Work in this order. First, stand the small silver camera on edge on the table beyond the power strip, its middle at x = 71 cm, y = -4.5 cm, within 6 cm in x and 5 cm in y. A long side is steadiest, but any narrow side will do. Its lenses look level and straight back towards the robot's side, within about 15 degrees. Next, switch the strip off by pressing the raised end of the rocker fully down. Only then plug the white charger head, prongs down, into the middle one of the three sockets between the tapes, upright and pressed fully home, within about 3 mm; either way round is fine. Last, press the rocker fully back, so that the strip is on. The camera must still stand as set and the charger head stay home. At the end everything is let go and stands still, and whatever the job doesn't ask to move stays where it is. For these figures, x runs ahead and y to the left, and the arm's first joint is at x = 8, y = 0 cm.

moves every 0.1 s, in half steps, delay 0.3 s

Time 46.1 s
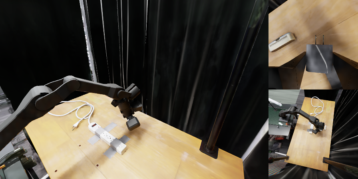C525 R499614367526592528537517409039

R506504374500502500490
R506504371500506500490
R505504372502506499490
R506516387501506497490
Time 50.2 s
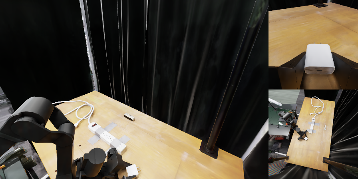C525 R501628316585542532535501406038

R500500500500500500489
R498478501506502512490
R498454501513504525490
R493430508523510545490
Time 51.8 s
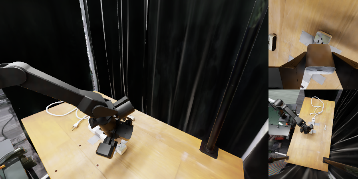C525 R479605342504593535463534413038

R455530552481522548490
R468542534486514530490
R482540522491508518490
R494524510497502508490
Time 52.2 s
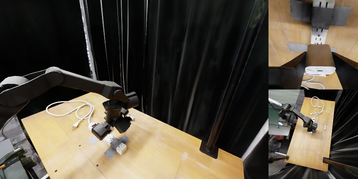C525 R469607355471592526441504420038

R499508503
hold
hold
hold
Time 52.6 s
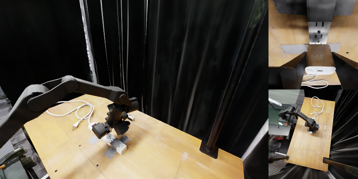C525 R467613358465590524438496422038

hold
R499502498
R501506497
R503508496
R502510495
R502508495
R500506496
R501508497
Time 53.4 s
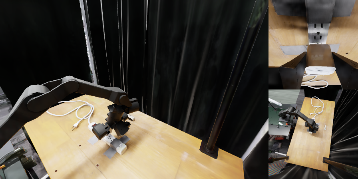C525 R467614357465590524437496422038

R500508500
R500510500
R499510498
R499510498
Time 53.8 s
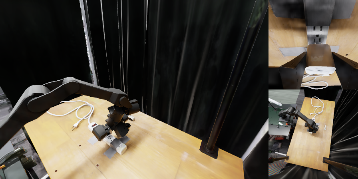C525 R467615357465590524437496422038

R500508500
R500508500
R500508500
R500510500
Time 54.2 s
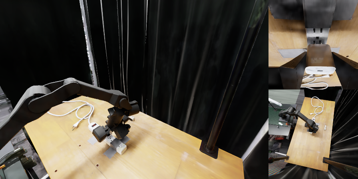C525 R467616357465590524437496422038

R499514498
R499510498
R499510498
R500500500
R500500500
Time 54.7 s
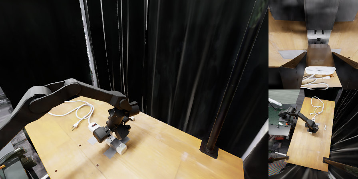C525 R467618357465590525437497422038

R500504500
hold
R499506498
R499512498
R499514498
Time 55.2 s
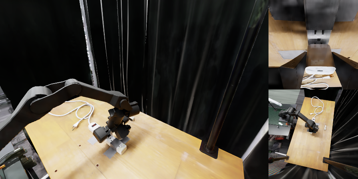C525 R467618357465590524437497422038

R499514498
R499516498
R496518497
R496518497
R496520497
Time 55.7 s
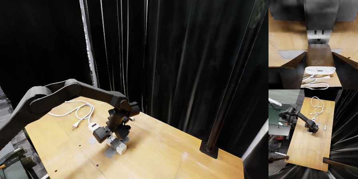C525 R467618357465590525437497422038

R498516496
R496518497
R496518497
R497518495
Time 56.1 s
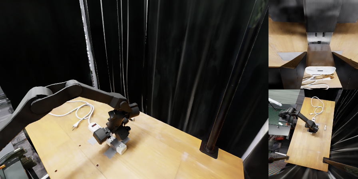C525 R467620357465590526437498422037

R498516496
R496514497
R496514497
R496514497
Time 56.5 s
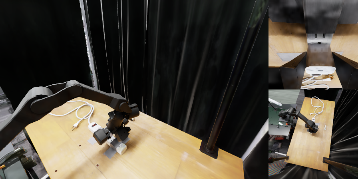C525 R467620357465590526437498422037

R496514497
R496514497
R496514497
R496514497
R496500497
R497488499
R499494498
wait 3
R500500500502500499514
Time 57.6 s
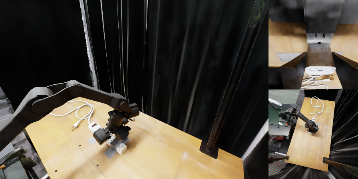C525 R467620357465590524438497422037

R500500500502500499514
R500494500500500500513
R500486500
R500462500
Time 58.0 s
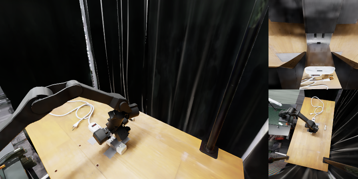C525 R467620356465590524438497422054

R500440500
R479446520490500494491
R456464538479498490491
R440484550473496487483
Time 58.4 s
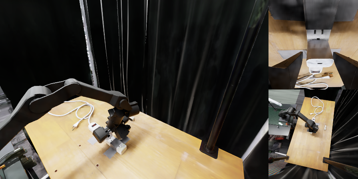C525 R467613357465590525438497422052

R438492554474498484489
R438502554476498479480
R437502557479500477493
R436514555482500478484
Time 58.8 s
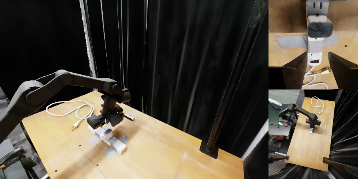C525 R457608365472596508439489422021

R436522555484498477500
R450528543490498480491
R466526531495498487500
R485516514
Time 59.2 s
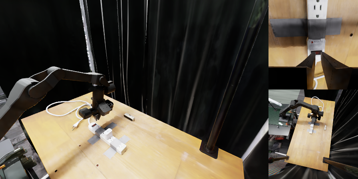C525 R444611376488599494438488423000

R496506504
hold
hold
hold
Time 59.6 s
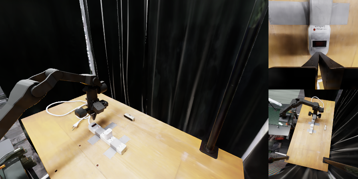C525 R440614380494599492438490422000

hold
R505514497
R512524496
R510530497
R504530498
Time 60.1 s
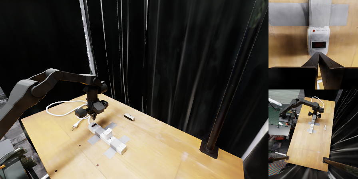C525 R440615380494599492438490422000

R500522500
R500518500
R500514500
R500514500
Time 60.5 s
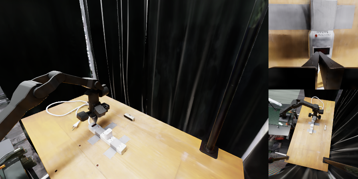C525 R441620379494599492438490422000

R500514500
R499514498
R499510498
R499508498
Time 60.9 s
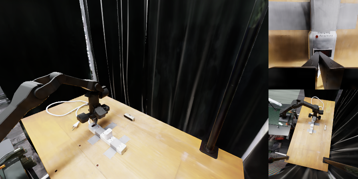C525 R441622379494600492438490422000

R499508498
R499508498
R499508498
R499508498
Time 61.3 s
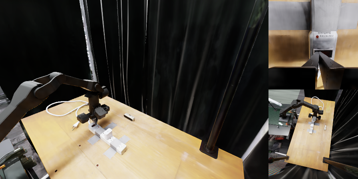C525 R441622379494600492438491422000

R499506498
R499508498
R499482498498500501514
R499458498498500501505
R494434492498500501513
R488422486500500500506
R486436480500500500524
R484454481500500500512
R485464479500502500523
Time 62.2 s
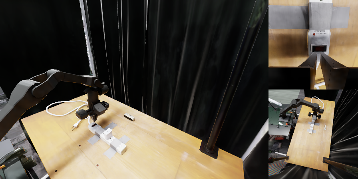C525 R441612378494599491438489422017

R482464478500500500514
R483466480500500500521
R484468481500500500511
R492482488500500500506
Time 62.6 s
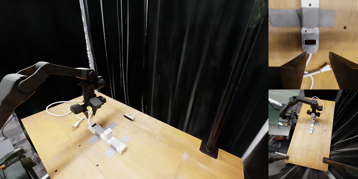C525 R438603375494599492438490422048

R496496497
R500502500
hold
hold
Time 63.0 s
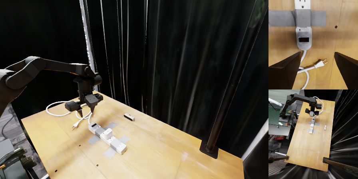C525 R435599372494599491438490422057

hold
hold
hold
hold
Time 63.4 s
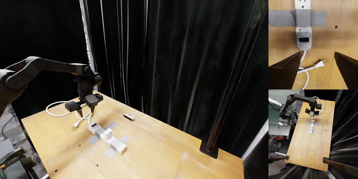C525 R435599372494599491438490422057

hold
hold
hold
hold
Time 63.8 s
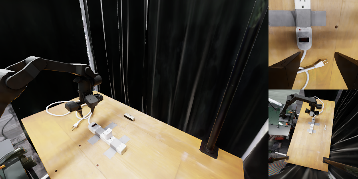C525 R435599372494599491438489422057

hold
hold
hold
hold
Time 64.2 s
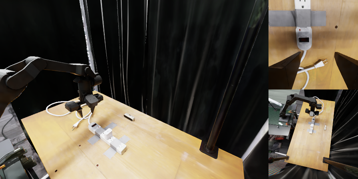C525 R435599372494599491438489422057

done
